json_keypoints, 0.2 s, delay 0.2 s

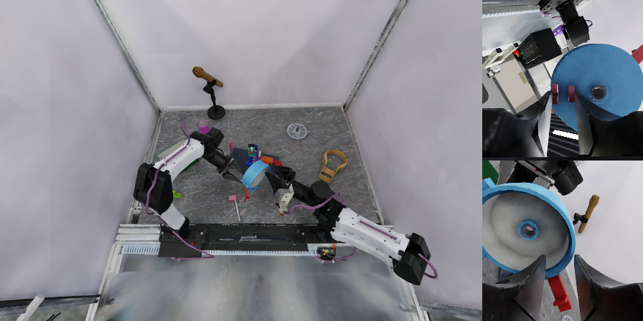R 183 -67 267, 46 88 12, 47 -35 81, 35. L 178 37 218, -35 -76 -54, 67 -61 42, 25. Camera -173 0 971, 50 5 -87, 1 -100 -5
{"right": {"points": [128.1, -172.9, 253.2, 170.0, -57.4, 244.6, 195.6, -76.5, 289.4]}, "left": {"points": [220.3, 128.2, 283.1, 193.0, 23.0, 227.4, 162.8, 50.7, 208.3]}}

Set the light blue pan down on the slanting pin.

{"right": {"points": [138.4, -153.7, 277.7, 182.1, -38.6, 278.0, 205.2, -60.9, 323.3]}, "left": {"points": [220.2, 128.3, 282.9, 184.3, 31.0, 221.7, 170.9, 43.3, 213.3]}}
